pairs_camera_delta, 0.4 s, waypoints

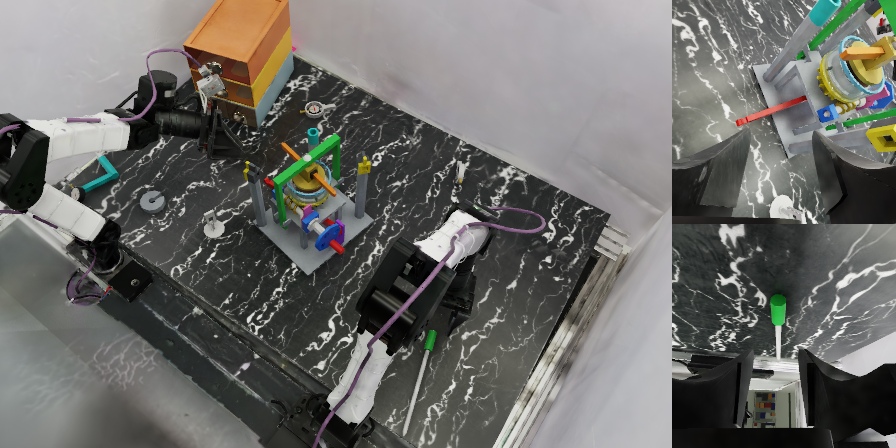R 197 191 1102, -8 70 71, 95 28 -17, 45. L -207 -165 1212, 93 8 35, 28 44 -85, 60. Camera 1105, 1 -53 -85

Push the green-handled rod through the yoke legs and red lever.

R: position x=-1 y=+30 z=+43 rotation rx=-0.2 ry=+0.1 rz=+0.5 grip=+2 | L: position x=+0 y=+0 z=+0 rotation rx=+0.0 ry=+0.1 rz=+0.0 grip=-1
